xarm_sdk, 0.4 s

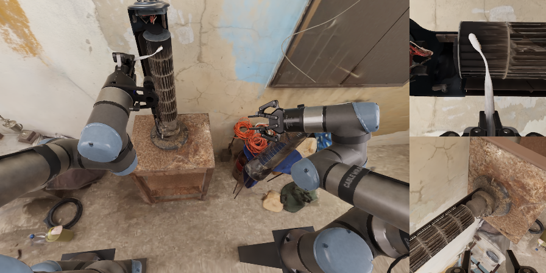R 408 -211 801, 42 69 -59, -76 -9 -65, 40. L 543 178 957, 100 -7 -5, -5 0 -100, 9. Camera 40 34 1303, 53 -12 -84, -10 -99 7
right.set_servo_cartesian([408.5, -211.2, 801.0, -132.4, 28.8, -55.1])
right.set_gripper_position(387)
left.set_servo_cartesian([542.9, 177.9, 956.7, -92.9, -0.1, -94.2])
left.set_gripper_position(92)

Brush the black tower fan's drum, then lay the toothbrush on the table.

right.set_servo_cartesian([408.7, -211.3, 801.0, -132.3, 28.8, -55.1])
right.set_gripper_position(385)
left.set_servo_cartesian([543.1, 172.2, 921.9, -93.0, -0.2, -94.1])
left.set_gripper_position(3)
